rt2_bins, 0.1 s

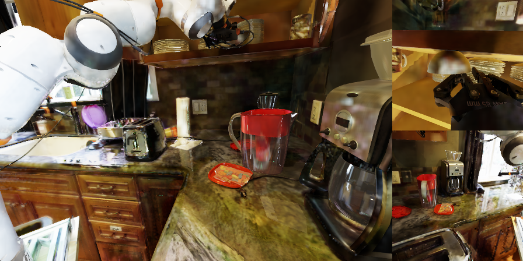R 875 274 590, 80 55 -24, -58 81 -9, 24. Camera 235 -412 373, 51 82 -28, 84 -54 -6

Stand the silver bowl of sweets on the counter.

0 128 128 128 128 128 128 254
